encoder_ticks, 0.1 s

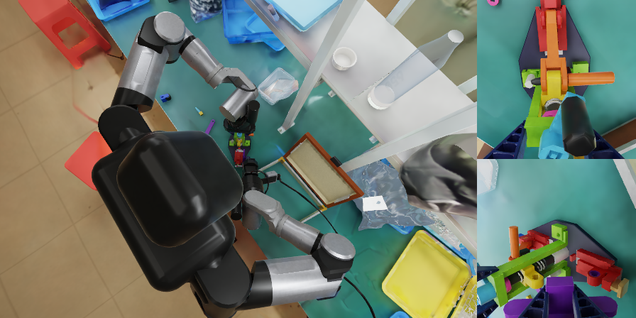R joints -75 -47 108 -132 8 53 92, 270 40 121, 46 56 -68, -44 -52 -73, 22. L joints -86 63 -89 -116 84 67 -33, 306 150 138, 1 0 -100, 74 -67 1, 46. Camera 118 -109 1044, 13 19 -97, 81 -58 0
1199,1509,3275,541,2134,2651,3094,22,1074,2765,1033,726,3002,2806,1670,46

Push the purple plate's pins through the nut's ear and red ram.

1199,1513,3276,538,2127,2666,3089,0,1074,2765,1033,726,3002,2806,1670,0
